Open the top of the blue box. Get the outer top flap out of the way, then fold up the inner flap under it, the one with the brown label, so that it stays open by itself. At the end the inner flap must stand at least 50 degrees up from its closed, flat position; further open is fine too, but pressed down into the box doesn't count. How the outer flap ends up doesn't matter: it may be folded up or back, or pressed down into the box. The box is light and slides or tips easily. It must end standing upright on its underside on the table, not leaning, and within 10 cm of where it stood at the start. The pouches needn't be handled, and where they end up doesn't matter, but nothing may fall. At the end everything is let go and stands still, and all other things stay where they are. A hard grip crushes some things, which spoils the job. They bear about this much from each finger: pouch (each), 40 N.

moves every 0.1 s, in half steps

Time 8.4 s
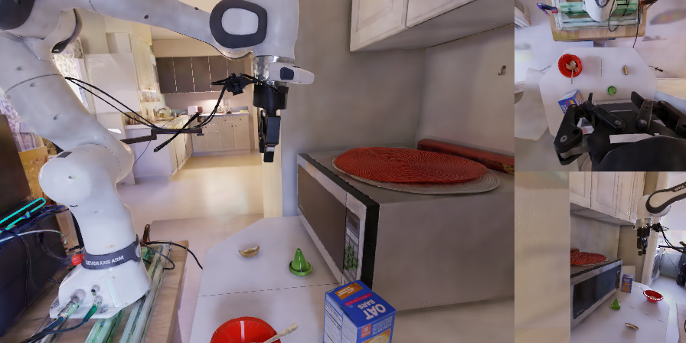C516 R504541400488599503489496599088e393458389

R518516481494496495500
R536532462488494492500
R550548443481490488500
R559556432480490487500
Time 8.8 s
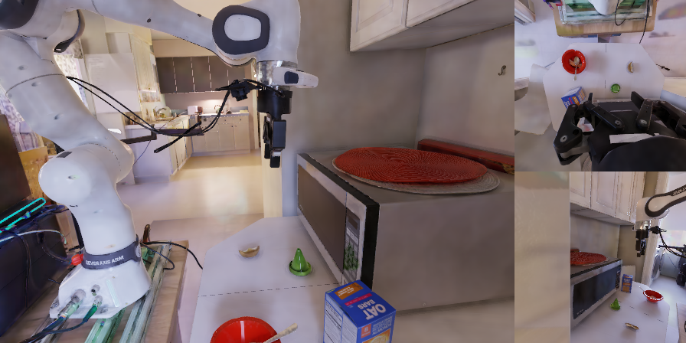C516 R508545396492600497487502599088e394458390

R560558427478488485500
R560556427478488485500
R560554427478486485500
R559552429478486485500
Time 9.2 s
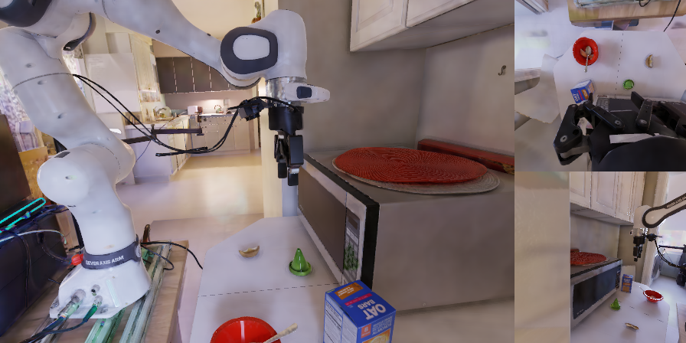C516 R517554387500599487482513598088e400457390

R559552429478486485500
R559552429478488485500
R561552429478488485500
R561552429478488485500
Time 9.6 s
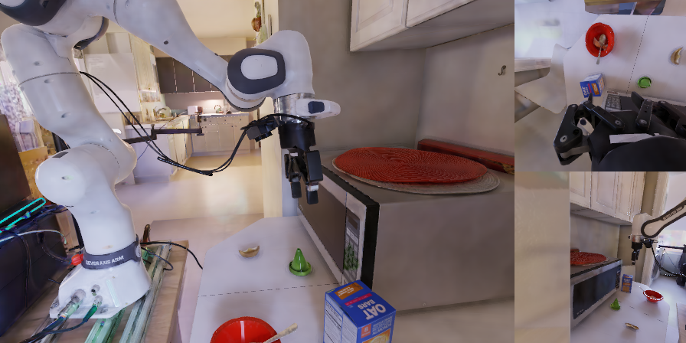C516 R524561378507597478478523595088e406457391

R561552431480490484500
R561554431480490484500
R560554433480490484500
R562554434480492484500
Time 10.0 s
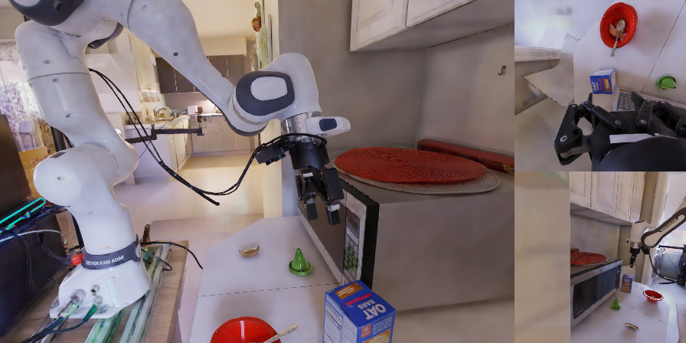C516 R534570367517593467474536590088e415457390

R562554434480492484500
R564552434480492484500
R567552434480490484500
R571550433480490484500
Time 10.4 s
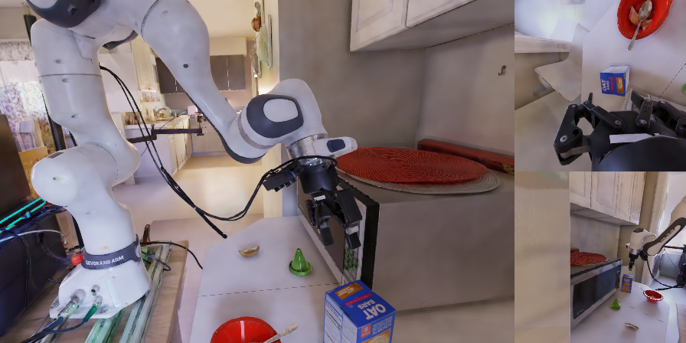C516 R541578358525587458473548584088e425459388

R571546435482490484500
R559534451487494488500
R546536466493496490500
R536536479496498493500
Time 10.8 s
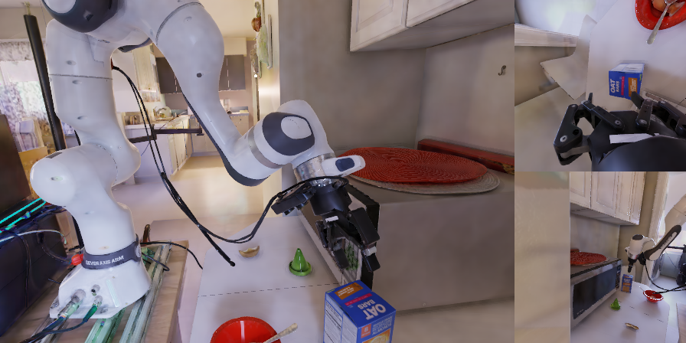C516 R546585351530583454472554579088e434462386

R529536483
R525534485
R522522488
R521516489
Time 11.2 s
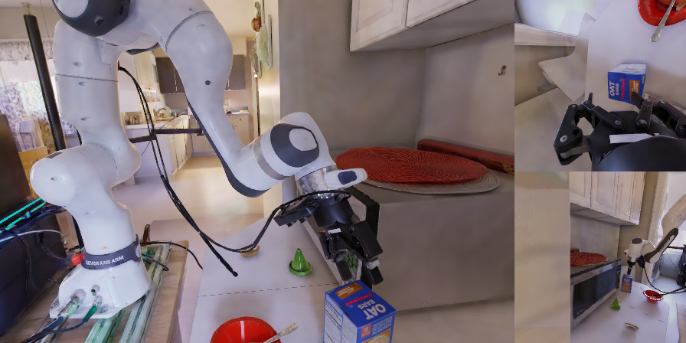C516 R547590350531583453473555579088e438463385

R520512491
R520514491
R517516491
R517516491
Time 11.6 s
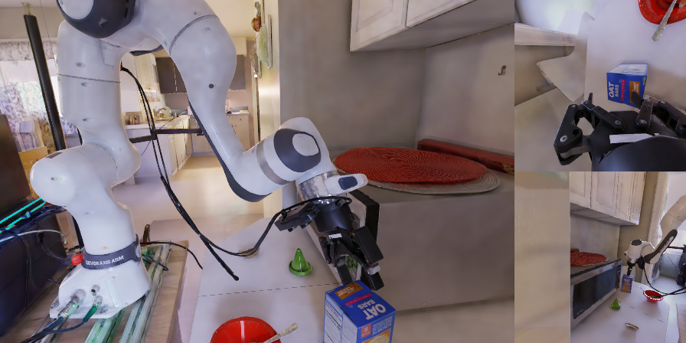C516 R548592350531583453473555579088e440464385

R517516491
R518510492
R517504494
R517498494
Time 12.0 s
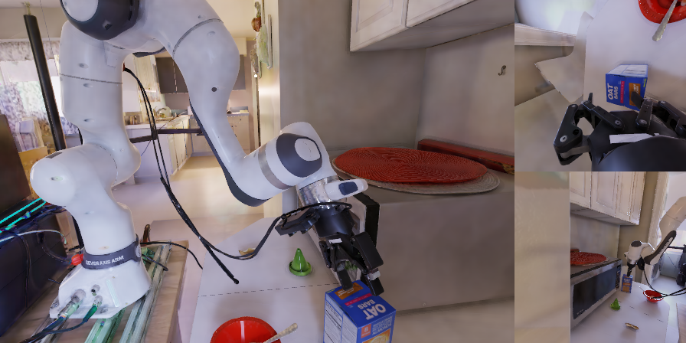C516 R548595349530583453473555579088e442465384

R517496494
R517496494
R515496495
R513498495
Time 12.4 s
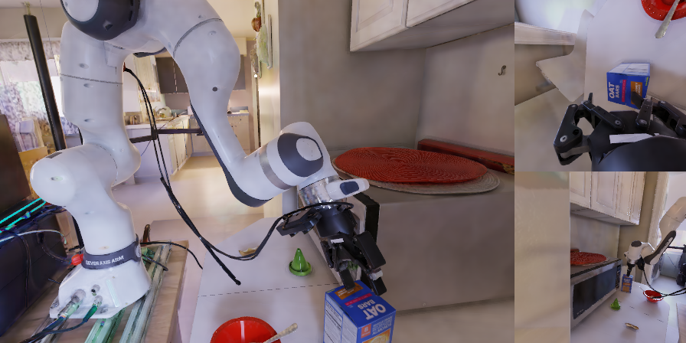C516 R549594349532582453473555579088e442465384

R508500497
R504500498
hold
hold
